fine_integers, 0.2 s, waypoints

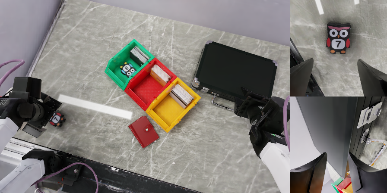R 429 -303 88, 74 -7 -67, -67 4 -74, 43. L 155 367 78, 5 32 -95, 97 -23 -2, 83. Camera 143 -4 766, 26 7 -96, 27 -96 0
42928,-30334,8823,-16775,18005,-8211,4281,15456,36678,7815,-22790,-17917,-3552,8350

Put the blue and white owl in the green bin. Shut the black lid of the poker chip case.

42425,-30214,7264,-16709,18102,-8039,4360,16258,36944,6985,-22999,-17784,-3810,8460
